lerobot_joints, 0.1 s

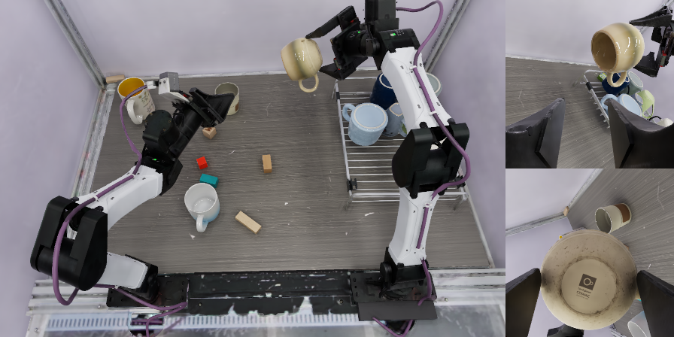R joints 6 118 121 -41 -23 66, 532 -147 295, 67 48 -57, -40 -41 -82, 89. L joints -22 80 43 44 9 -38, 397 96 291, 86 -50 11, -46 -65 60, 42. Camera -178 0 942, 50 3 -87, -1 -100 -5
{"right_j1.pos": 6.0, "right_j2.pos": 117.7, "right_j3.pos": 120.7, "right_j4.pos": -41.4, "right_j5.pos": -23.3, "right_j6.pos": 66.1, "right_grip.pos": 100, "left_j1.pos": -21.9, "left_j2.pos": 80.3, "left_j3.pos": 42.6, "left_j4.pos": 44.0, "left_j5.pos": 8.6, "left_j6.pos": -37.7, "left_grip.pos": 47}

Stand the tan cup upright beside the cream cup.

{"right_j1.pos": 5.8, "right_j2.pos": 114.3, "right_j3.pos": 118.6, "right_j4.pos": -34.5, "right_j5.pos": -31.2, "right_j6.pos": 72.9, "right_grip.pos": 55, "left_j1.pos": -28.5, "left_j2.pos": 81.4, "left_j3.pos": 38.5, "left_j4.pos": 57.6, "left_j5.pos": 1.0, "left_j6.pos": -40.0, "left_grip.pos": 47}
